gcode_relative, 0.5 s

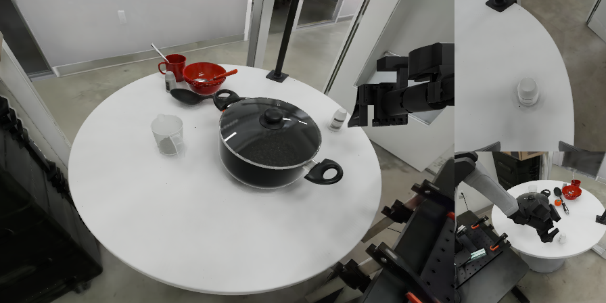R 383 -267 92, 60 -41 -69, -57 -82 0, 74. Camera 294 350 459, 49 -49 -72, -66 -75 6

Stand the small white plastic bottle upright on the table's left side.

G91 G1 X16.1 Y-11.7 Z-0.7 A0.3 B0.1 C-0.5 S73.8
